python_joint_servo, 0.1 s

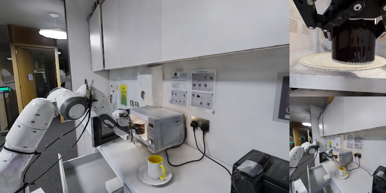R joints -29 31 33 -99 -135 157 127, 808 0 119, 90 -18 -40, -20 -98 0, 81. Camera -57 -754 548, 77 62 -14, 63 -78 -1
arm.servo_j([-0.514, 0.544, 0.578, -1.735, -2.357, 2.743, 2.209])
arm.gripper.move(0.081)

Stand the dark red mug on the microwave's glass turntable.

arm.servo_j([-0.454, 0.705, 0.540, -1.515, -2.253, 2.803, 2.026])
arm.gripper.move(0.040)
